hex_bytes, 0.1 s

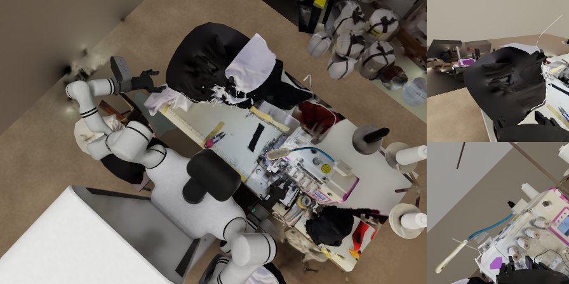R 279 1167 100, 66 1 75, 53 70 -47, 29. L -215 1146 499, 74 57 36, 44 -1 -90, 64. Camera 1375, 0 98 21, 100 0 0

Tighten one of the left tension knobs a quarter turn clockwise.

7FD7F484A800800800912800800800800800800000
